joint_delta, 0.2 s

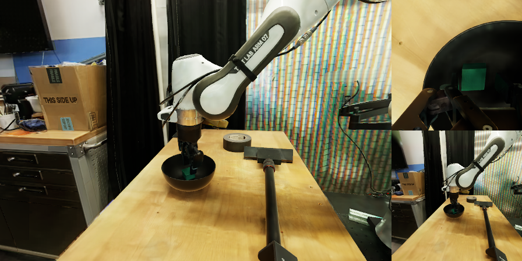R joints 15 16 -16 -120 -4 140 -40, 602 -27 48, 9 -15 -98, -67 72 -17, 48. Camera 403 530 360, 28 -91 -30, -96 -28 -4

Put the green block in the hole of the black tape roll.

R487521509502527521473500
